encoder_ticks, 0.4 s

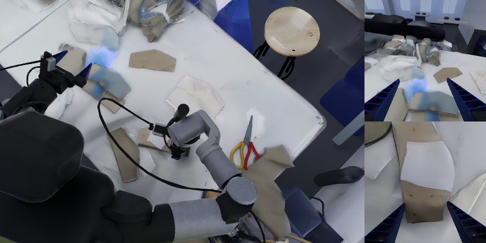R joints -45 -64 56 -108 -71 68 -132, 315 -211 27, -1 23 -97, 100 4 0, 85. L joints 11 10 -1 -134 18 40 94, 441 203 207, 95 -17 -25, -17 -98 5, 103. Camera 60 -322 1274, 26 9 -96, 34 -94 0
1538,1318,2690,824,1243,2820,549,85,2175,2159,2041,520,2250,2505,3118,103

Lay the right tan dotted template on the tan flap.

1539,1318,2690,825,1245,2819,549,98,2165,2159,2044,504,2246,2551,3112,103
